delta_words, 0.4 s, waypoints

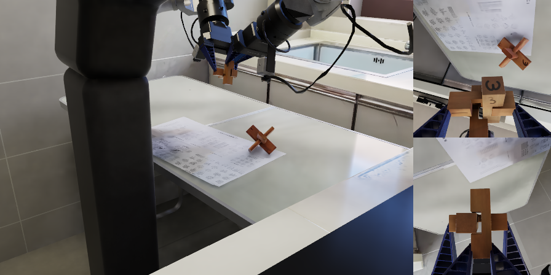R 65 221 1088, -52 67 52, -83 -27 -48, 19. L 49 247 1107, 14 74 -66, 83 27 48, 64. Camera 451, 0 38 93, 100 0 0

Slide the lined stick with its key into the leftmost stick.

R left 3 down 1 near 1 close 19 L close 41
